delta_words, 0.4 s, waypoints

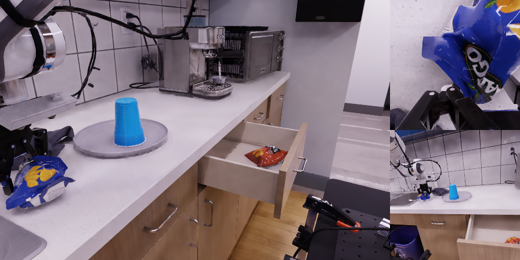R -344 300 478, 1 100 0, -34 1 -94, 57. Camera 317, 0 36 93, 100 0 0

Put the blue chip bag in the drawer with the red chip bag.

R right 85 up 8 near 34 tipleft 1 open 1
